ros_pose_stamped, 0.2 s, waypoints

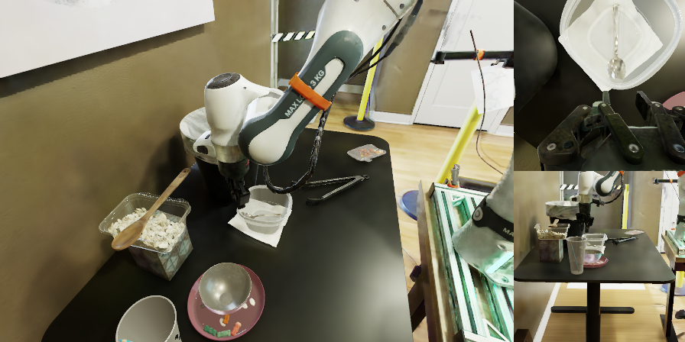R 615 93 143, 4 -7 -100, -73 68 -8, 41. Camera 345 556 642, 33 -73 -60, -92 -38 -4
pose: {position: {x: 0.6152, y: 0.0933, z: 0.1427}, orientation: {x: -0.395, y: 0.918, z: -0.041, w: 0.003}}
gripper: {position: 0.0413}

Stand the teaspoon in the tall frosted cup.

pose: {position: {x: 0.6096, y: 0.0825, z: 0.1379}, orientation: {x: -0.396, y: 0.917, z: -0.038, w: -0.014}}
